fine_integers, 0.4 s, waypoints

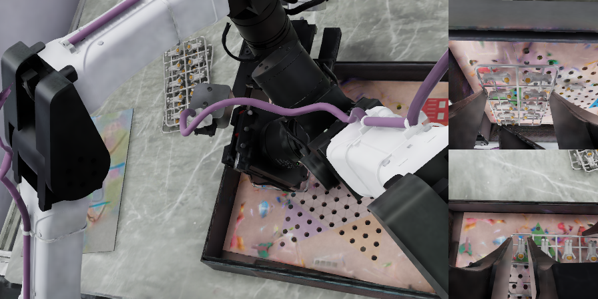R 264 99 67, 0 85 -52, 100 1 0, 19. L 358 71 49, -1 1 -100, -5 -100 0, 76. Camera 2 -200 718, 36 44 -82, 21 -90 -39
26366,9950,6683,-15958,-16054,-8953,1913,35822,7127,4851,-31355,772,137,7625

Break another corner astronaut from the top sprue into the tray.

26633,10424,6814,-16190,-15938,-9167,1830,35845,7114,4875,-31360,774,123,3556
